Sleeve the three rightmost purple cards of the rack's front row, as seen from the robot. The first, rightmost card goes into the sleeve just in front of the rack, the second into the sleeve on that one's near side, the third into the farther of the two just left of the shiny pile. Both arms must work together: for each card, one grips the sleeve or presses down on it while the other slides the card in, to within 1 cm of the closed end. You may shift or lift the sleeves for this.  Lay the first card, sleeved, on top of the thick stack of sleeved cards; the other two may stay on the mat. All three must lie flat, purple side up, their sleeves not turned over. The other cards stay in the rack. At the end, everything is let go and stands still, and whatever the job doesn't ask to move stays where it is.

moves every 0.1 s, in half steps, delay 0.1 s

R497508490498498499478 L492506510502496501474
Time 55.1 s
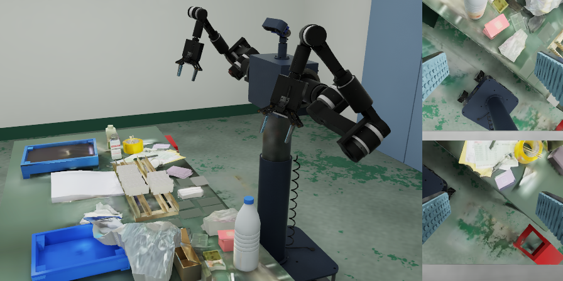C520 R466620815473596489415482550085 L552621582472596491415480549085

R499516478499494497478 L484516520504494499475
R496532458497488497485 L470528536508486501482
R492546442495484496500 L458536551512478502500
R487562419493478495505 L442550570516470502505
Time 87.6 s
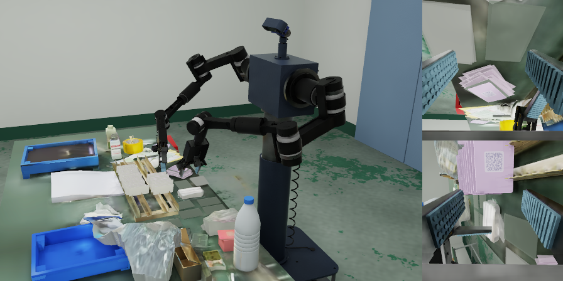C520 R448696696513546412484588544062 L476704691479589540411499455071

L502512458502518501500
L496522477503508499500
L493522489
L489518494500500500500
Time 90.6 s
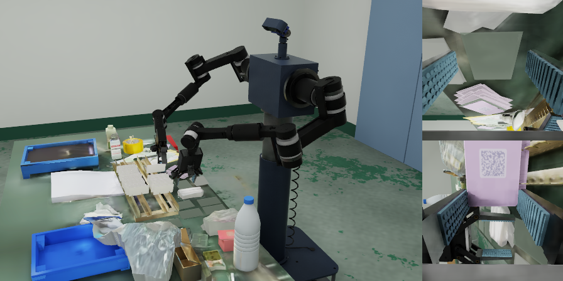C520 R448693691517546413479588542053 L471711687482588543407499463071

R508504541514460533500
R514506550519448541500
R515506559523442547500
R516506561522438551500
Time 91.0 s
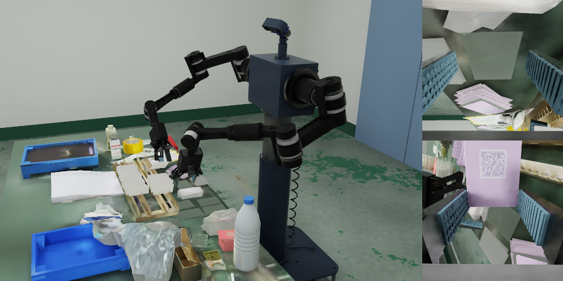C520 R450694701530562427444573539053 L471711687482588543407499463071

R515506563524438551500
R515506563526438552500
R513506562524438551500
R509506563525440549500
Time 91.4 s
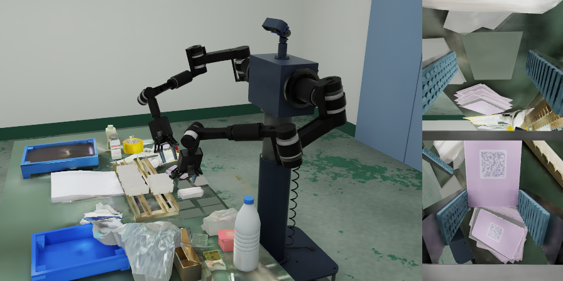C520 R454696715529585456408538512053 L471711687482588543407499463071

R509506557522446544500
R506506549518452538500
R505504538515464529500
R504504529511474523500
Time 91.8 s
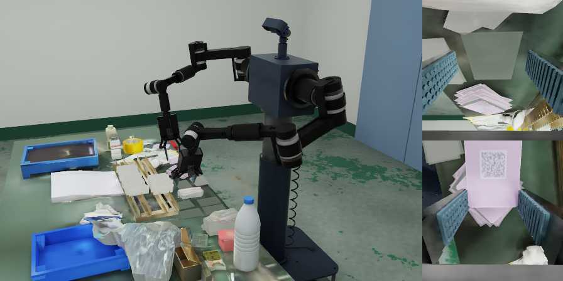C520 R456698726513597478403508477053 L471711687482588543407499463071

R508514507505482515500
R513524488504490508500
R510522484
R507516486
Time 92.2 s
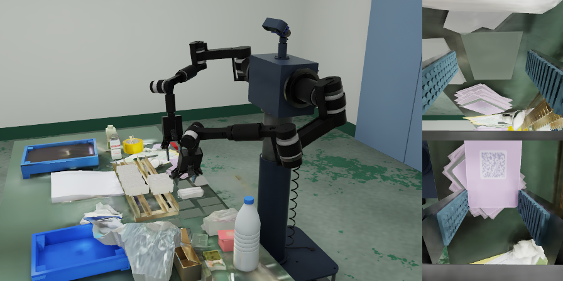C520 R457699728505599484406499467053 L471711687482588543407499463071

R503508492
hold
hold
hold
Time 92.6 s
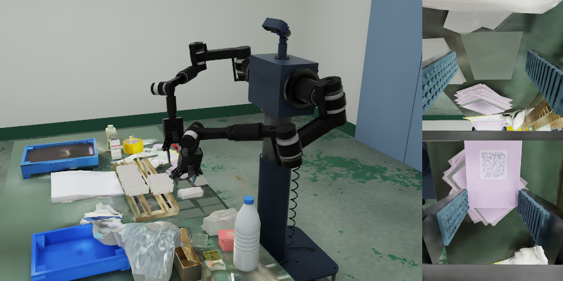C520 R458701726505599484406499466053 L471711687482588543407499463071

L501508498
L501518498
L500516500
L500512500
L500510500
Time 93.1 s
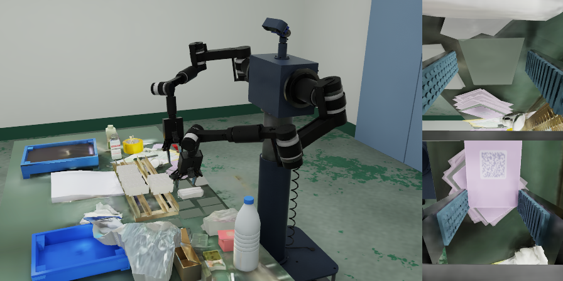C520 R458701726505599484406499466053 L471714687482588543407499463071

L500508500
L502502501500498500486
L500500500500498500486
L499502497500500500490
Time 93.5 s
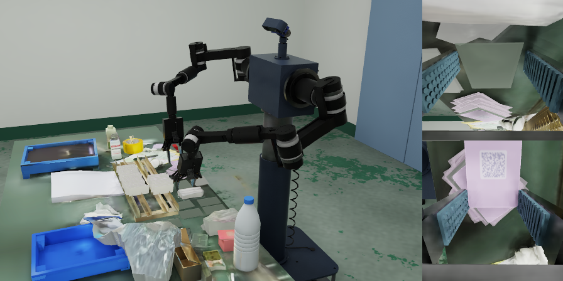C520 R458701726505599484406499466053 L471715687482588543407499463068

L498500499500500500495
L500496500500500500495
L501500498500500500495
L501488498500500500505
L499474496
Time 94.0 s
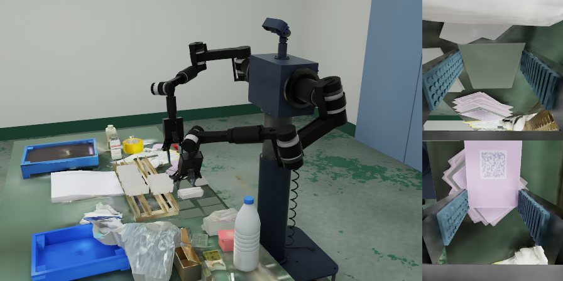C520 R458701726505599484406499466053 L471715687482588543407499463062

L504458495500502500500
L506444496500504500500
L505446498
L504454499500504500500
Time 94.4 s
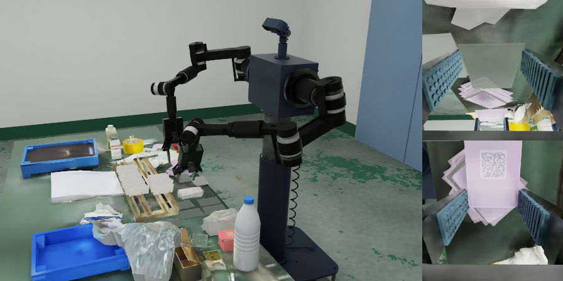C520 R458701726505599484406499466053 L472705686483588543406499465062

L501468503
L498482506
L500500506
L500514506
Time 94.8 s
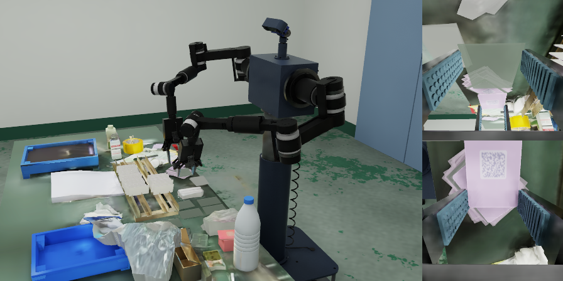C520 R458701726505599484406499466053 L472700686483588544406499466062

L499510502
hold
hold
hold
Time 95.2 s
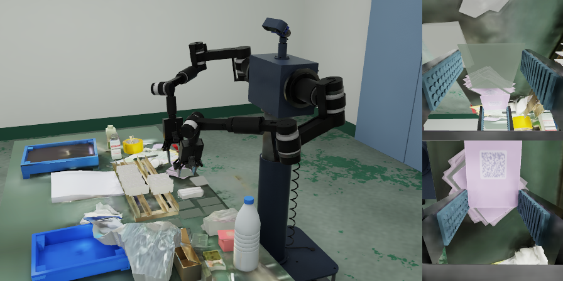C520 R458701726505599484406499466053 L473701688484588544406499467062

R506498496
R510496491499502504500
R510498484
R508502484
R509502482
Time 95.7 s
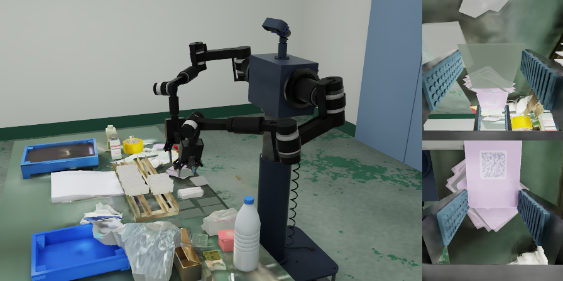C520 R460701724504599483406498466053 L473701688484588544406499467062

R508502479
R509502476
R510502472
R510502474
